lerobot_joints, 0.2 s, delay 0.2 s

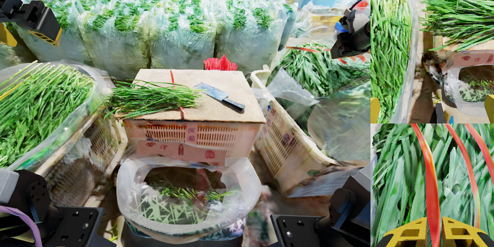R joints -26 119 112 -42 -8 -24, 505 -527 206, 64 -17 -75, -6 -98 17, 9. L joints 13 78 97 -83 7 12, 279 346 306, 45 -2 -89, -1 -100 2, 93. Camera -73 -1 404, 72 2 -69, 4 -100 0
{"right_j1.pos": -26.4, "right_j2.pos": 118.8, "right_j3.pos": 111.6, "right_j4.pos": -42.0, "right_j5.pos": -7.6, "right_j6.pos": -23.9, "right_grip.pos": 10, "left_j1.pos": 13.0, "left_j2.pos": 77.9, "left_j3.pos": 96.6, "left_j4.pos": -82.5, "left_j5.pos": 6.8, "left_j6.pos": 11.8, "left_grip.pos": 100}

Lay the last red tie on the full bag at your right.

{"right_j1.pos": -27.0, "right_j2.pos": 118.3, "right_j3.pos": 110.9, "right_j4.pos": -38.4, "right_j5.pos": -4.9, "right_j6.pos": -22.6, "right_grip.pos": 4, "left_j1.pos": 13.0, "left_j2.pos": 77.9, "left_j3.pos": 96.6, "left_j4.pos": -82.5, "left_j5.pos": 6.8, "left_j6.pos": 11.8, "left_grip.pos": 100}
